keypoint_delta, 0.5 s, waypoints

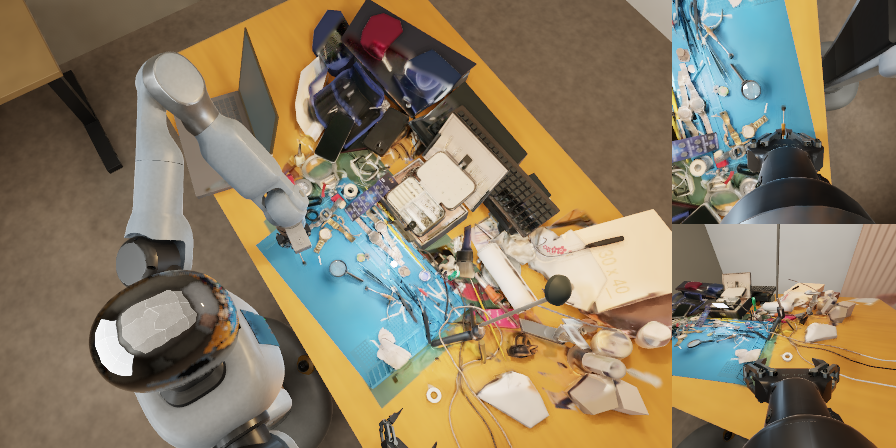R 197 1239 -40, 55 58 60, 73 3 -69, 103. L -111 1304 425, 1 100 0, -91 1 -42, 9. Camera 1352, 0 94 35, 100 0 0

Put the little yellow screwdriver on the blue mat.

L506535488478500491518501509
